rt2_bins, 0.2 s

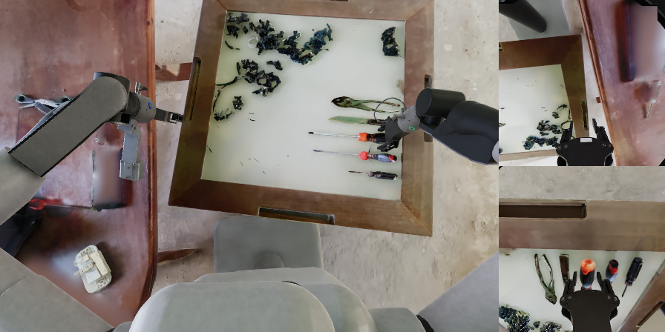R 401 -373 21, 2 13 -99, -98 18 0, 49. L 459 224 172, 25 -6 -97, 25 97 0, 48. Camera 161 -20 893, 21 5 -98, -6 -100 -7

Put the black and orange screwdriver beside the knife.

0 128 128 136 128 128 128 76 128 128 128 128 128 128 79
